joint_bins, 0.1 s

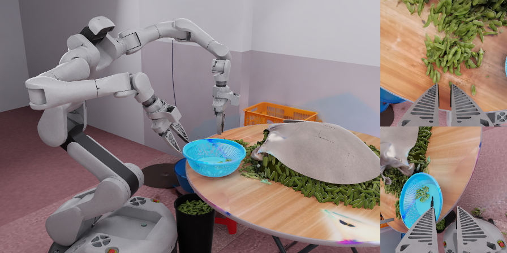R joints -31 -86 -17 -128 166 -29 -56, 465 -169 183, 37 40 -84, -21 -84 -50, 49. L joints -64 53 136 -86 -153 56 40, 487 316 75, 1 -1 -100, 1 -100 1, 27. Camera 1030 -1601 825, -33 88 -34, 94 35 0

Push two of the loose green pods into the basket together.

128 128 128 128 128 128 128 106 129 128 128 130 130 129 126 62
